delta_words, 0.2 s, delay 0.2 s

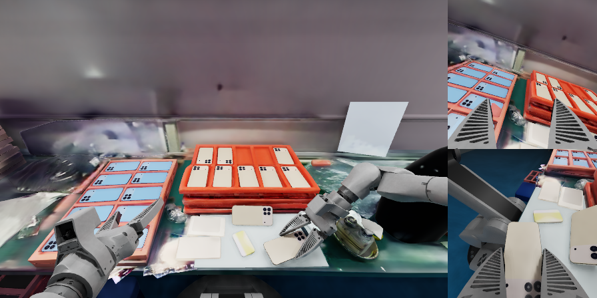R 231 623 349, -64 73 -23, -33 0 94, 77. L -239 415 335, -1 36 93, 95 -30 12, 119. Base. Camera 676, 0 54 84, 100 0 0

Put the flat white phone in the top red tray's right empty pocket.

R left 1 up 77 away 23 cw 12 tipleft 8 close 15 L right 0 close 1 B500500500
